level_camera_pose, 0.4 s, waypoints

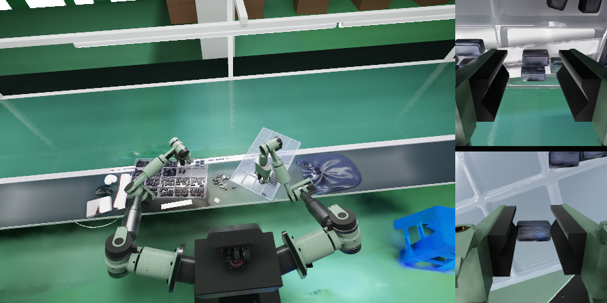R 178 1291 669, 7 100 1, 68 -4 -74, 25. L -300 1297 808, 1 97 24, -100 0 2, 37. Camera 1361, -2 83 56, 100 3 0
R545823417507600501568496426025 L425824452501597524400500502037

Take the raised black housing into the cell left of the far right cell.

R537822429507600500565496424019 L425825452500597523400500500039
